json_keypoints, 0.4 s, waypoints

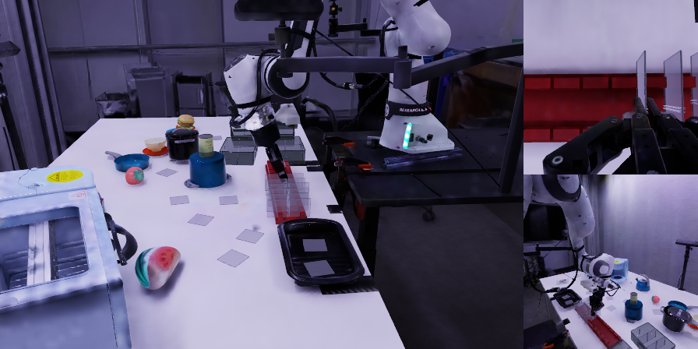R 387 171 55, -37 0 -93, -1 100 0, 7. Camera 500 1313 534, -4 -92 -38, -100 5 0
{"arm": {"points": [432.2, 171.4, 165.8, 387.4, 157.2, 54.5, 387.0, 184.5, 54.6]}}

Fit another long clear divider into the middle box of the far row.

{"arm": {"points": [430.9, 169.3, 189.7, 386.0, 158.6, 78.4, 385.8, 178.8, 78.4]}}
